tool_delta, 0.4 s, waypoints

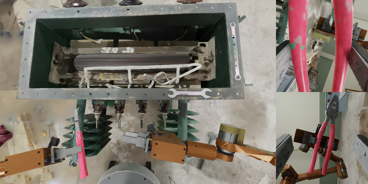R -51 455 -101, -98 0 18, 0 100 0, 51. L -204 459 -143, 94 28 19, 22 -93 29, 42. Camera 1404, -5 100 7, 100 5 0

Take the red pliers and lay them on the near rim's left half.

R501499493500500500498 L528510492526525475458
